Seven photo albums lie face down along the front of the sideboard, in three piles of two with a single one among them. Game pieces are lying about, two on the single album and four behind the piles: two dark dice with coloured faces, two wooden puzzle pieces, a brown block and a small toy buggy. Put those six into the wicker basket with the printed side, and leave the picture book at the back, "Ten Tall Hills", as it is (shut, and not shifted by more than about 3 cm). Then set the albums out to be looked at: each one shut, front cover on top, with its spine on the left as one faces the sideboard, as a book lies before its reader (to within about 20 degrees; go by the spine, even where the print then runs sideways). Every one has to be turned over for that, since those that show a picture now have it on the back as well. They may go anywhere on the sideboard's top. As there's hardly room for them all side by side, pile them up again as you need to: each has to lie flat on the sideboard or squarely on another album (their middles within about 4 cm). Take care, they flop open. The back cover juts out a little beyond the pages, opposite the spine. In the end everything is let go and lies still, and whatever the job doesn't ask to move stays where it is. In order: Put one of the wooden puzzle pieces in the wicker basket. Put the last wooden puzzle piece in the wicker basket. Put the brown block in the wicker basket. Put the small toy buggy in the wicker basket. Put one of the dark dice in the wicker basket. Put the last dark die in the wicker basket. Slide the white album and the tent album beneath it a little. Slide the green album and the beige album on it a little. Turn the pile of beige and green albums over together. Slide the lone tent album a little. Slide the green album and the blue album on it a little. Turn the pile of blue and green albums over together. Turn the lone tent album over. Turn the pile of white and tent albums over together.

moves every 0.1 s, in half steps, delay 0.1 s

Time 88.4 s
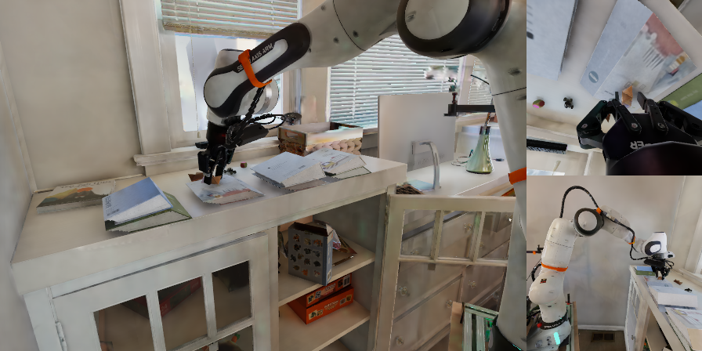C516 R461562455475595517452503412046e569477369

R487502513503496502460
R488504512503496502460
R492506509502498501466
R494506506502498501475
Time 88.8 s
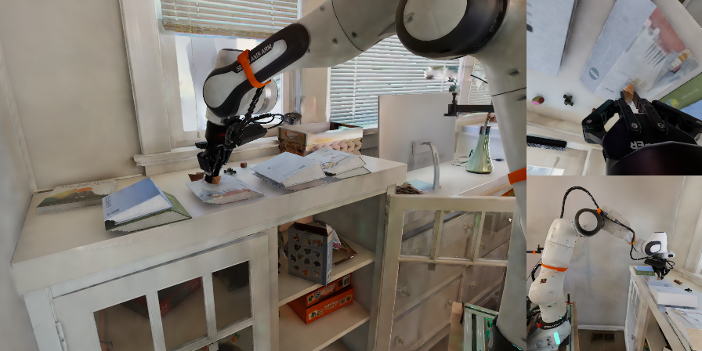C516 R460562456474595517453503412022e568478369

R498504503500500500480
R499504502500500500480
R500504500500500500480
R501504498
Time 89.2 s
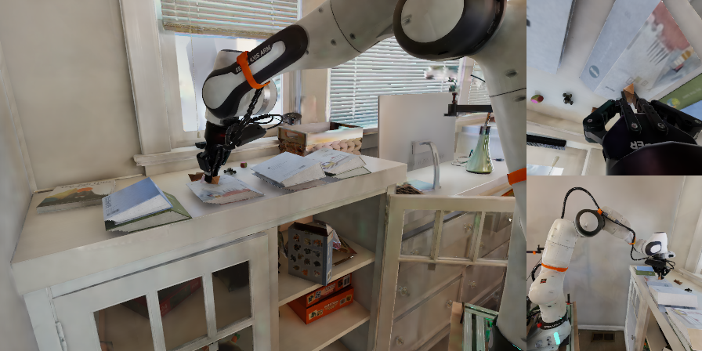C516 R459562457474595518454504411020e568478370

R501504498
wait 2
R505470491
R511438486
R527398491500502500490
R544364494500506500490
R577368531502514501490
R603388569502522504490
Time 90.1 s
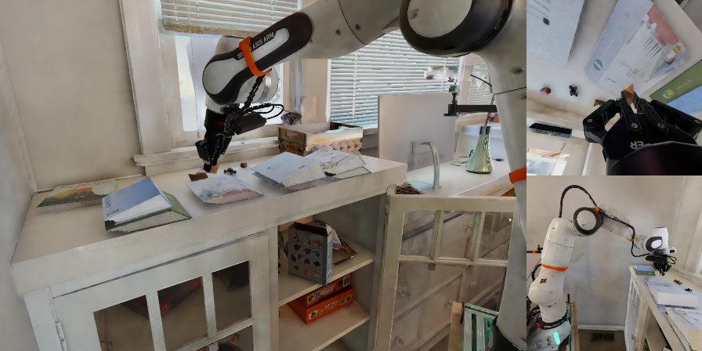C516 R460551458471594519453504412020e570476369

R626422608502528504490
R634448630502532504490
R631460638501532506490
R624460638502532508490
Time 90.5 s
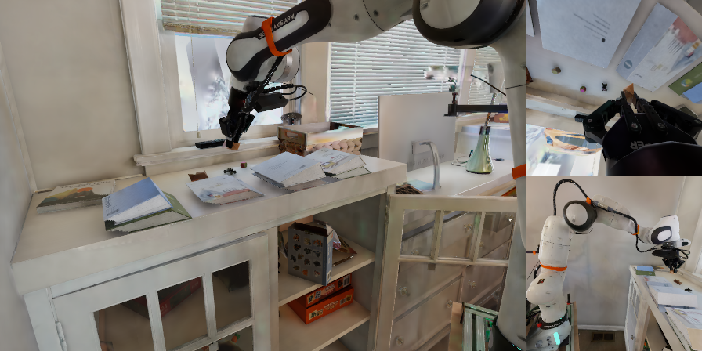C516 R477540476471592526441505419020e576474369

R616458643504530509490
R609458647505530510490
R606458652507530511490
R604460656507530511490
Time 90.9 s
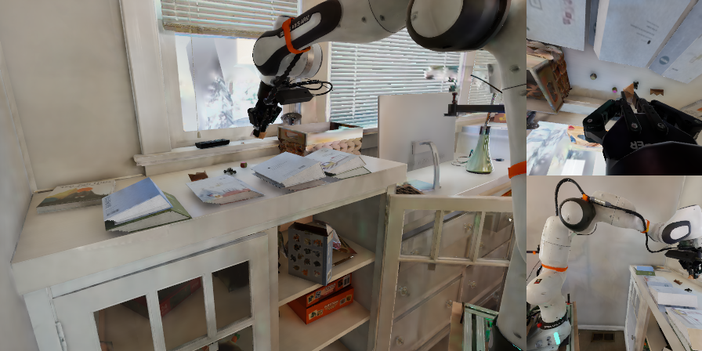C516 R497535498472590532429503430020e579475375

R606462655508528510490
R606464655509526508490
R614468650511522505490
R620472645512518503490
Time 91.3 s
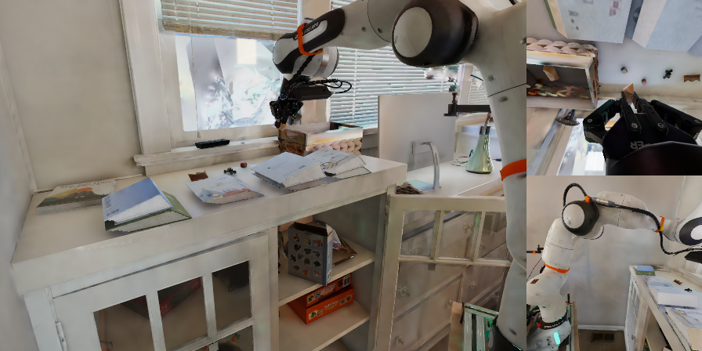C516 R515532521472587540419501441020e580480384

R627478637513512498490
R634482632515508495490
R633488627516506493490
R631494623516504493490
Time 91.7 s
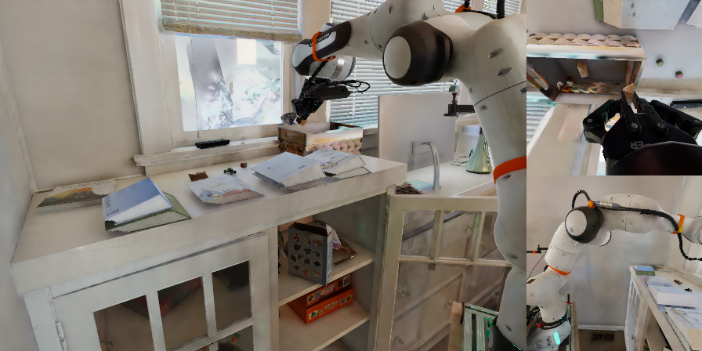C516 R537531541476585547415505448020e582486394

R607514613515502495490
R583534605512502496490
R541568589509500496490
R508592578
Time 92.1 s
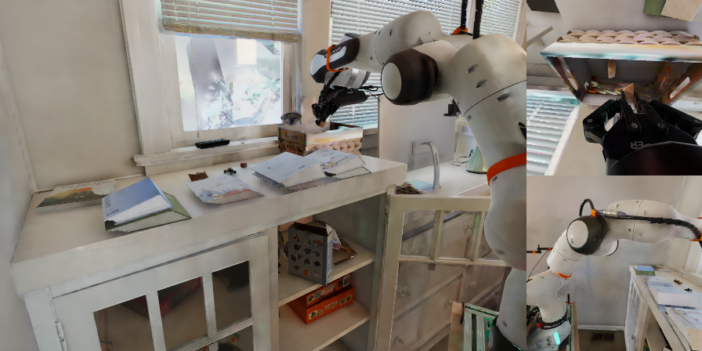C516 R556537557479583552414510450020e586495404

R485602562501498498490
R478600547
R479572534500500500490
R482546522500500500490
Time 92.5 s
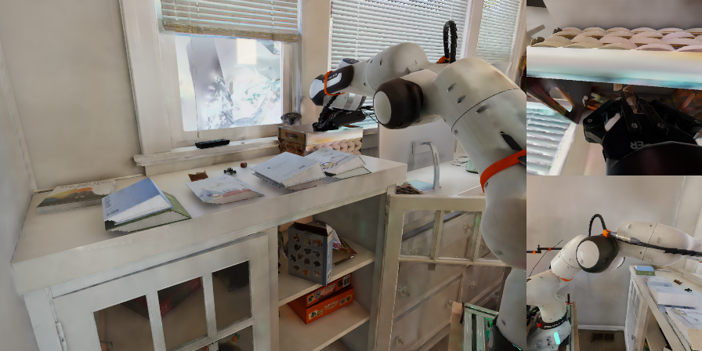C516 R557556565481583552414511450020e586507412

R485510512
R489486507
R491474504
R490472501
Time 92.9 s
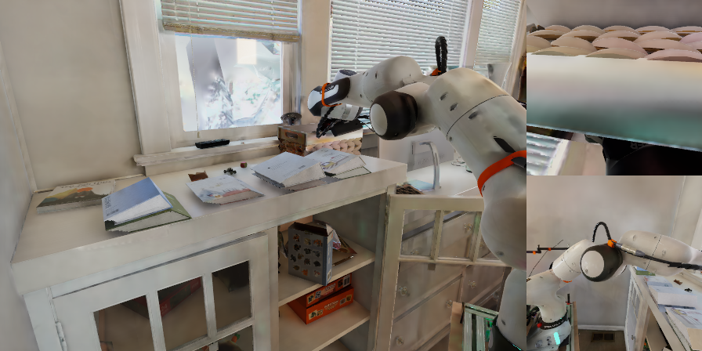C516 R557562567481584551414511450020e585512415

R488476500
R489480498
R490484496
R493490496
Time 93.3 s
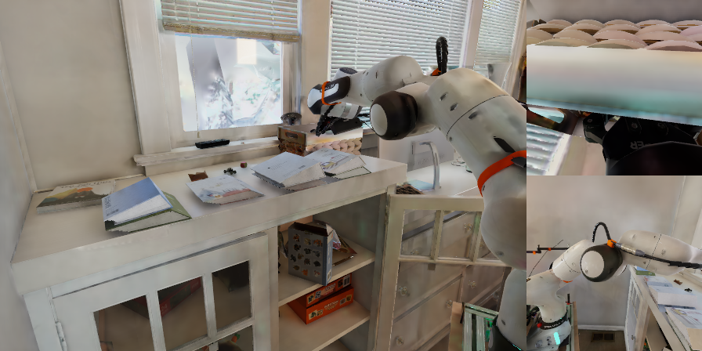C516 R556560568481583552414512450020e585512415

R497496493
R499500494
R500502496
hold
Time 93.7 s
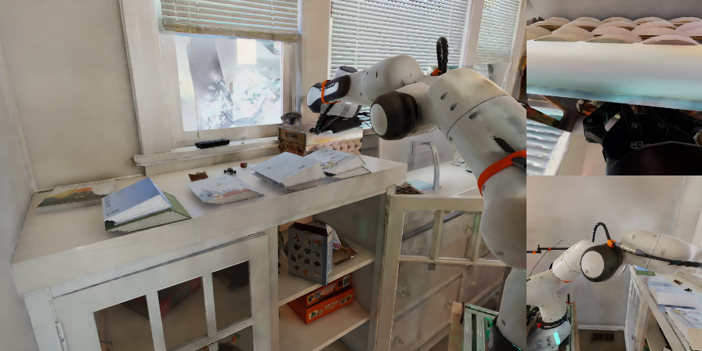C516 R555559567480583552414511450020e585512415

hold
R501500498499500497516
R503498499501500498516
R503498499501500498516
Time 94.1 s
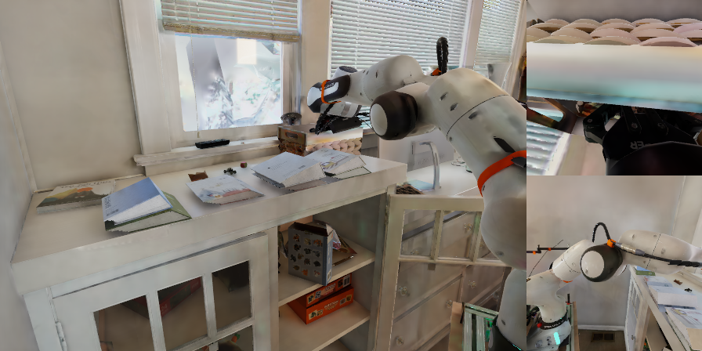C516 R555559567480583552414510450023e585512415

R503498499501500498509
hold
hold
hold
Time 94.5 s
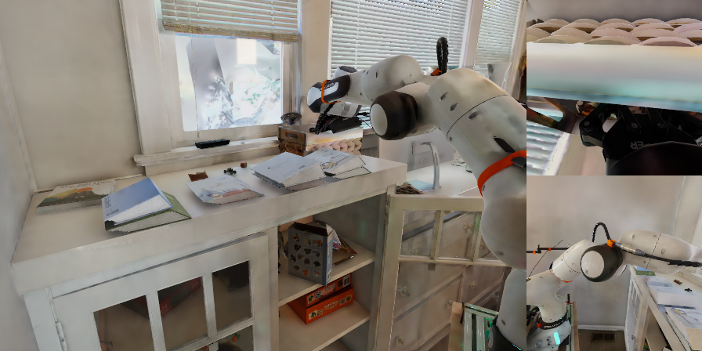C516 R555559567480583552414510450036e585512415

hold
hold
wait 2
R504468490
R504436482502500501500
